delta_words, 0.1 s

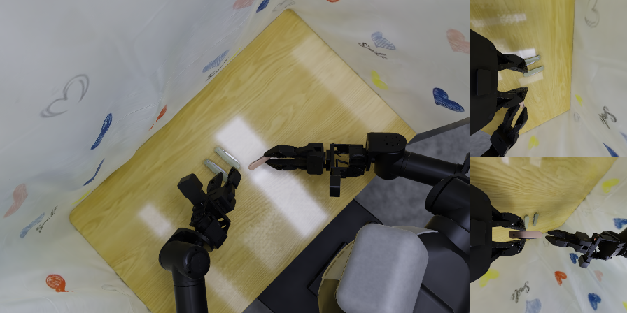R 98 1299 145, -98 19 4, -12 -78 62, 23. L -23 1283 99, 16 75 64, 82 -47 33, 39. Camera 1412, 0 99 11, 100 0 0

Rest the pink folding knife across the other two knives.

R left 8 up 12 near 2 tipaway 7 ccw 3 tipleft 5 close 20 L left 8 up 12 near 4 tipaway 1 cw 5 tipright 4 open 1
